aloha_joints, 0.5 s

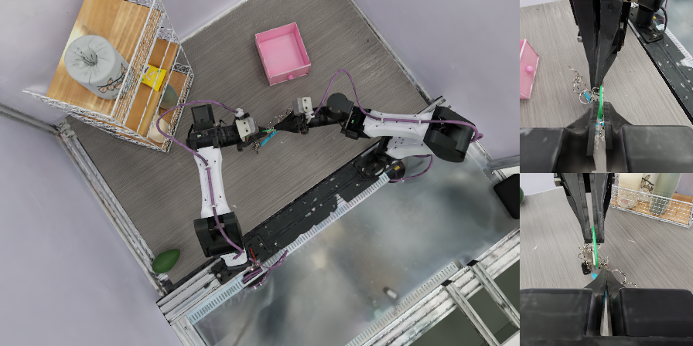R joints 31 73 26 40 -31 -3, 272 -40 165, 46 88 -11, 88 -47 -1, 2. L joints -24 107 87 -55 75 73, 280 11 194, -34 -91 -25, -94 34 2, 3. Camera 90 154 1181, 9 -6 -99, -58 -81 0
[-0.413, 1.859, 1.511, -0.966, 1.311, 1.283, 0.04, 0.548, 1.274, 0.455, 0.692, -0.533, -0.058, 0.03]

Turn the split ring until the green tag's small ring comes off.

[-0.388, 1.845, 1.484, -1.041, 1.315, 1.374, 0.00, 0.548, 1.274, 0.453, 0.691, -0.528, -0.055, 0.00]
